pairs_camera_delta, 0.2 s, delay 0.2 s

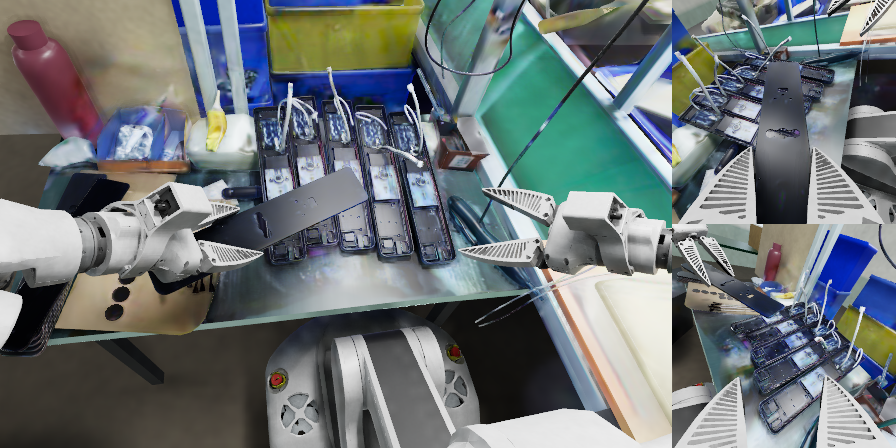R 237 -3 665, -69 -13 71, 43 -87 25, 103. L -150 16 638, 46 -2 89, 49 84 -24, 73. Camera 706, 7 -56 -82

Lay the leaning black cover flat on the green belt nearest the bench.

R: position x=-31 y=-10 z=-8 rotation rx=+2.3 ry=-2.0 rz=-14.0 grip=+1 | L: position x=+105 y=-4 z=+8 rotation rx=+2.9 ry=+7.4 rz=+17.6 grip=-40
